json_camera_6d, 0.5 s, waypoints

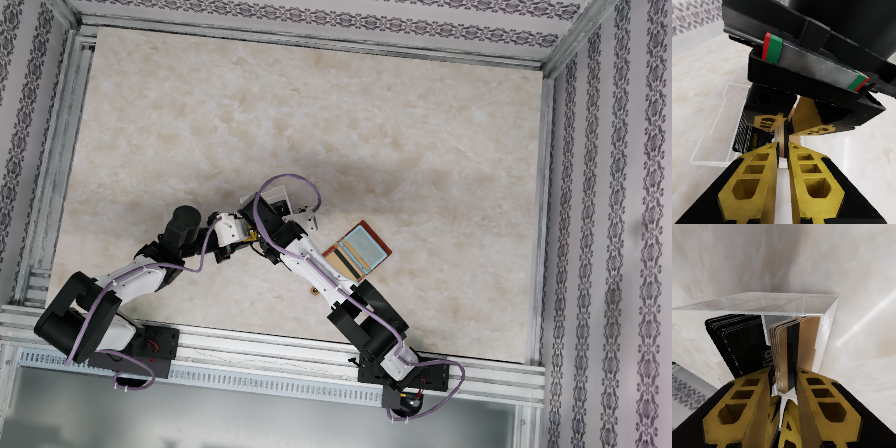R -154 7 1420, -25 -12 96, 26 95 18, 21. L -188 16 1407, 83 -17 53, 30 94 -16, 7. Camera 1451, 0 -18 -98
{"right": {"position": [-0.154, 0.007, 1.420], "rotation": [0.932, -0.294, 0.210, 0.259, 0.949, 0.182], "gripper": 0.021}, "left": {"position": [-0.188, 0.016, 1.407], "rotation": [0.473, -0.291, -0.832, 0.299, 0.941, -0.159], "gripper": 0.007}}

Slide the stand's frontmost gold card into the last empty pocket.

{"right": {"position": [-0.153, 0.010, 1.418], "rotation": [0.934, -0.292, 0.206, 0.257, 0.950, 0.179], "gripper": 0.020}, "left": {"position": [-0.193, 0.014, 1.407], "rotation": [0.495, -0.336, -0.801, 0.308, 0.930, -0.200], "gripper": 0.007}}
